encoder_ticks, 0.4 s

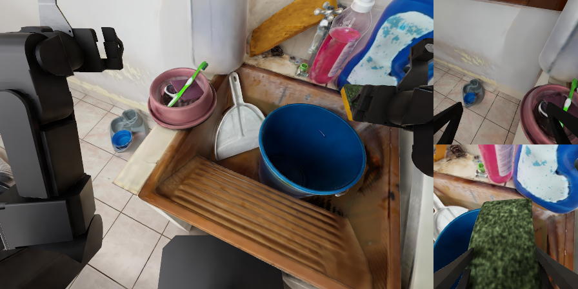R joints -27 58 50 -133 -40 -70 65, 494 -304 424, 69 -10 -72, -16 -99 -2, 65. L joints 20 -15 3 121 14 5 -78, 583 272 500, 88 0 -48, 0 -100 -1, 100. Torso joints 14. Base. Camera 216 24 742, 49 0 -87, 0 -100 0
1735,2702,2613,534,1598,1252,2788,65,2273,1872,2079,3419,2212,2108,1156,100,14,0,0,2048

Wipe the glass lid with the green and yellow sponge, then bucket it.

1839,2756,2514,509,1563,1229,2751,38,2273,1872,2079,3419,2212,2108,1156,99,14,0,0,2047
